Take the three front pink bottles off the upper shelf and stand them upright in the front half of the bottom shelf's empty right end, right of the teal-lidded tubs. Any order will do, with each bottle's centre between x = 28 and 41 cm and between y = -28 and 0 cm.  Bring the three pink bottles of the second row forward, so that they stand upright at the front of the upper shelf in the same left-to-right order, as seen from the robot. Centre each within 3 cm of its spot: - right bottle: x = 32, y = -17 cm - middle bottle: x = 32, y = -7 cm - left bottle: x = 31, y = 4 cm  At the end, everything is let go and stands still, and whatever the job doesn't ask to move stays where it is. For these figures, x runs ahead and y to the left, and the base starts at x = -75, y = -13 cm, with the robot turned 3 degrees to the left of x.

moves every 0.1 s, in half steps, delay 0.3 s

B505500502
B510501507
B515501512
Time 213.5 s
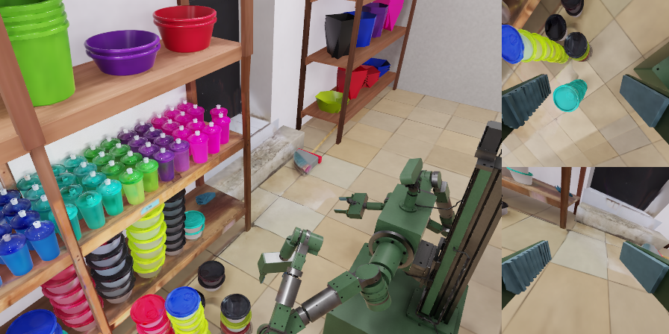C535 R630860670421537549541473587086e765854611 L525794483478596516595518525086e520779413 E500526

B518502513
B519502515
B519502516
B519502516
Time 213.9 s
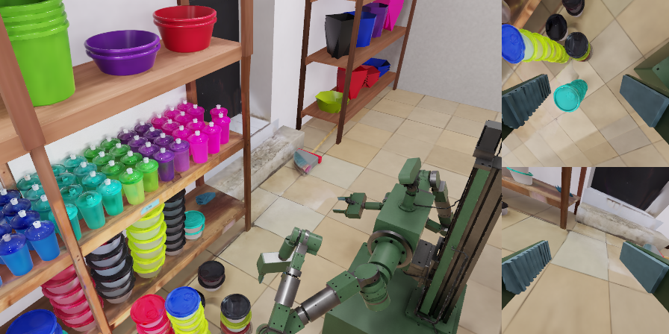C535 R627860671421537548541473587086e763854613 L524794482477596516595518525086e519779413 E500526

B519502516
B519503515
B520503515
B520503515
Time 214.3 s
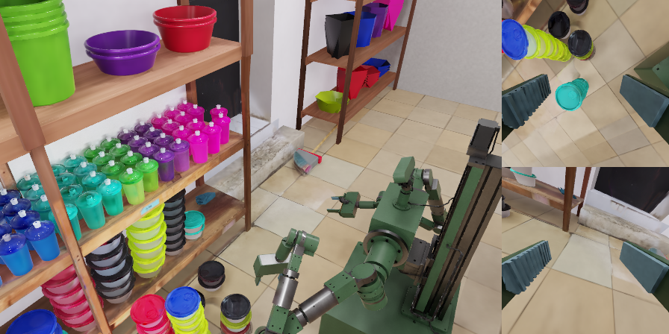C535 R618860672419537546538473588086e756854618 L521794480477596516594518528086e518779411 E500526

B520502516
B519502516
B519502516
B519502516
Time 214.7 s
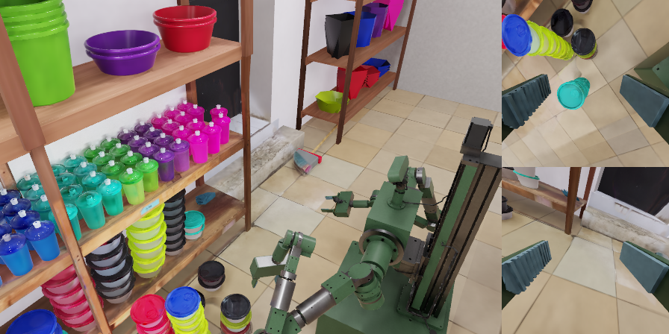C535 R609860672418537543535473590086e747854623 L517794478476596515593518531086e517779408 E500526

B519503515
B519503515
B519503516
B519502516
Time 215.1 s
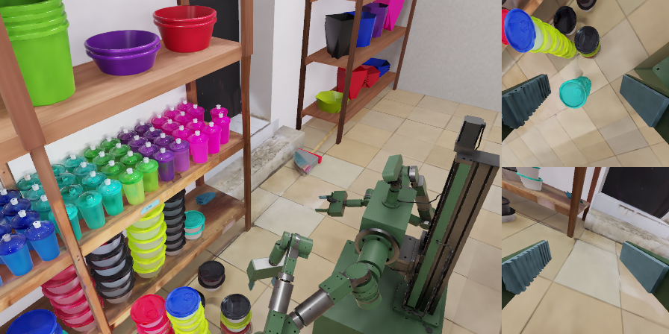C535 R601860673417537541533473591086e741854627 L514794476476596514592518534086e516779406 E500526

B520502516
B520502516
B520502515
B519502515
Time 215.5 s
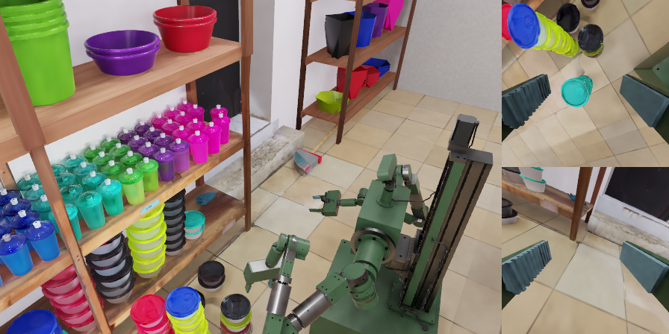C535 R591860672415537538530473592086e732854631 L511794473476596513591518537086e515779403 E500526

B519502516
B519502516
B519503516
B519503516
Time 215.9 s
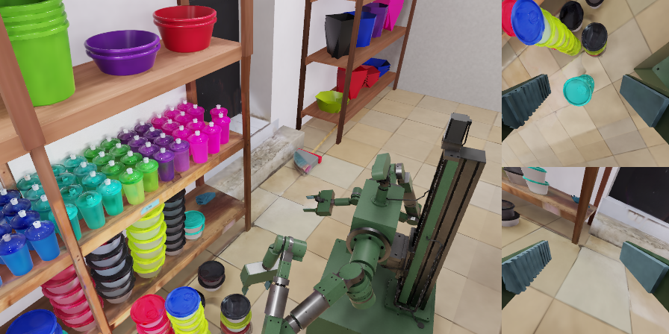C535 R583860672414537536527473592086e726854635 L508794471475596513590518539086e514779401 E500526

B519503515
B519502515
B520502515
B520502516
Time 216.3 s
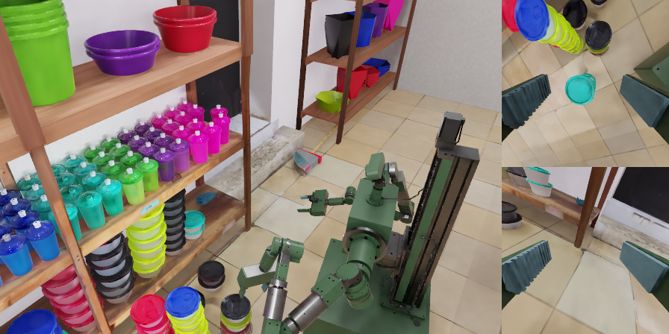C535 R573860672413537533524473593086e717854639 L505794467475596512589518542086e514779399 E500526

B520502516
B520502516
B519502516
B519502516
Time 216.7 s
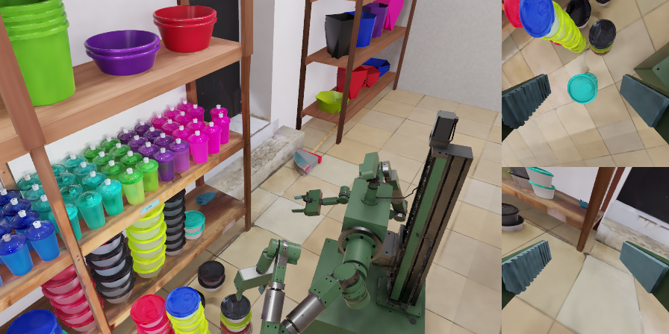C535 R566860671413537531522473594086e710854642 L503794465475596511588518544086e513779397 E500526

B519502516
B519502516
B519502515
B519502515
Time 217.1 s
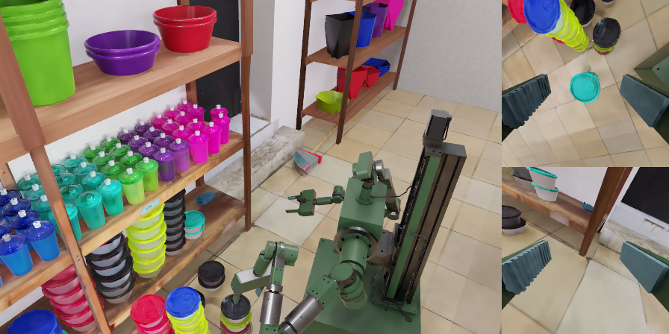C535 R557860670412537528519473594086e702854645 L500794462474596510586518547086e512779394 E500526

B519502515
B519502516
B520502516
B520503516
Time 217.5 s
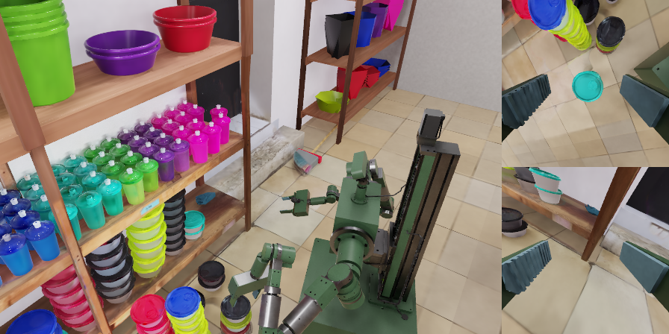C535 R548860669411537526516473595086e694854648 L498794460474596510585518550086e512779392 E500526

B520503516
B520502515
B519502515
B519502516
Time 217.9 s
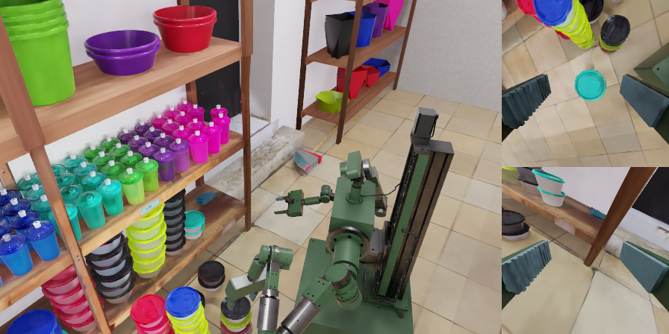C535 R539860667410537523513473595086e686854651 L495794457474596509583518552086e512779389 E500526

B519502516
B519502516
B519502516
B520502515
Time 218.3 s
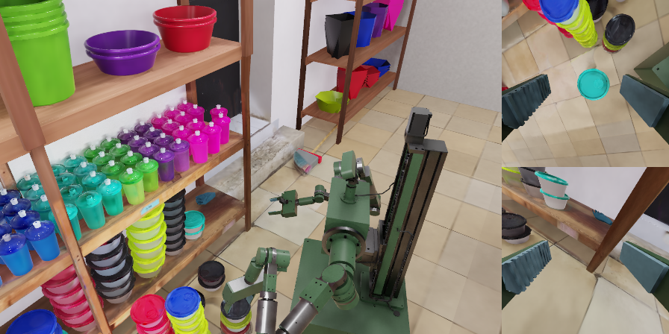C535 R530860665409537520510473596086e677854654 L493794453473596508582518555086e511779386 E500526

B520502515
B520502516
B520502516
B519502516
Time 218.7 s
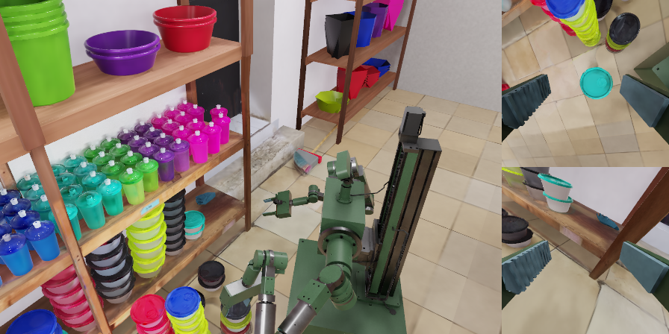C535 R522860663409537518508473596086e669854656 L491794450473596507580518557086e511779384 E500526

B514502511
B509501507
hold
hold
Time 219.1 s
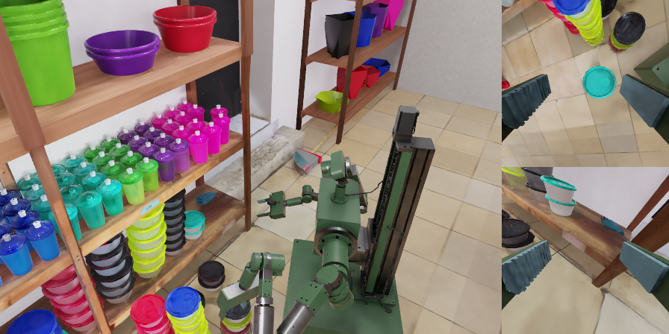C535 R512860661408537515504473596086e661854658 L488794447473596506578518560086e510779382 E500526

hold
E335508
E335508
E377504
